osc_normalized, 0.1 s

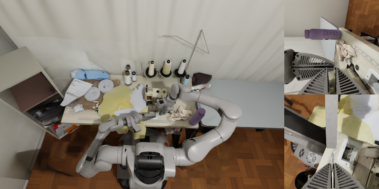R 386 -116 146, -10 23 -97, 93 37 -1, 4. L 361 -59 157, 36 -90 -26, -9 24 -97, 16. Camera -161 46 1324, 52 0 -85, 3 -100 2

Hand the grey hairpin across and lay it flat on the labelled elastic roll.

[-0.013, -0.002, -0.008, 0.002, 0.006, 0.000, 0.98, 0.004, -0.014, -0.002, -0.004, 0.001, 0.004, 0.74]
